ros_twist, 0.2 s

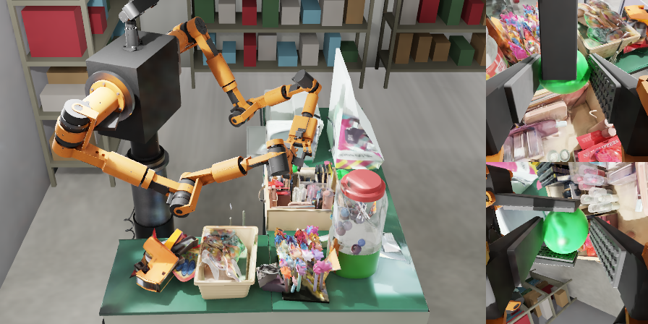R 538 58 226, 0 71 -71, 0 -71 -71, 42. L 535 64 223, 1 -87 -49, -100 -1 -1, 40. Camera 918 -1473 1317, -28 77 -56, 94 34 0

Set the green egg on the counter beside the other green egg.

right_twist: {linear: {x: 0.000, y: 0.000, z: 0.000}, angular: {x: 0.00, y: 0.00, z: 0.00}}
right_gripper: {position: 0.030}
left_twist: {linear: {x: 0.000, y: 0.000, z: 0.000}, angular: {x: 0.00, y: 0.00, z: 0.00}}
left_gripper: {position: 0.033}
